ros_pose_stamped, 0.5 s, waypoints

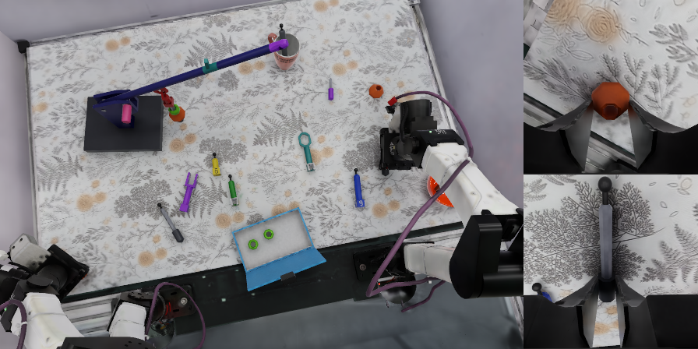R 246 -340 17, 21 -4 -98, -17 -99 0, 17. L 115 478 17, 29 23 -93, 63 -78 0, 37. Camera 116 9 883, 18 -3 -98, -18 -98 0
right_pose: {position: {x: 0.2457, y: -0.3401, z: 0.0173}, orientation: {x: 0.991, y: -0.086, z: 0.107, w: 0.010}}
right_gripper: {position: 0.0173}
left_pose: {position: {x: 0.1152, y: 0.4780, z: 0.0169}, orientation: {x: -0.926, y: -0.327, z: -0.178, w: 0.062}}
left_gripper: {position: 0.0373}

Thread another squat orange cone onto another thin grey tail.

right_pose: {position: {x: 0.2395, y: -0.3332, z: 0.0307}, orientation: {x: 0.992, y: -0.076, z: 0.100, w: 0.000}}
right_gripper: {position: 0.0000}
left_pose: {position: {x: 0.1094, y: 0.4612, z: 0.0281}, orientation: {x: -0.933, y: -0.322, z: -0.157, w: 0.039}}
left_gripper: {position: 0.0000}
